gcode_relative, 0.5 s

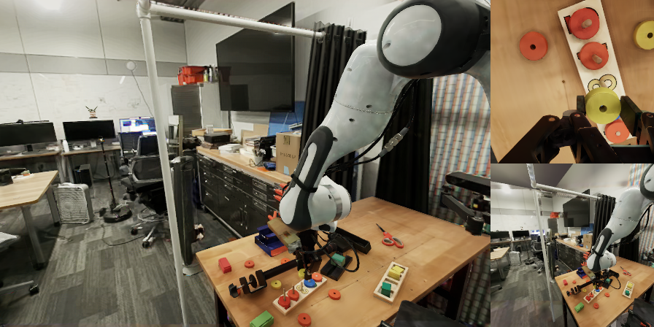R 457 -116 91, -1 1 -100, 89 -45 -1, 35. Camera 125 468 606, 69 -69 -24, -71 -70 -2

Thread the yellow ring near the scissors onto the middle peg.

G91 G1 X0.4 Y-0.5 Z1.0 A0.0 B0.0 C0.0 S0.1
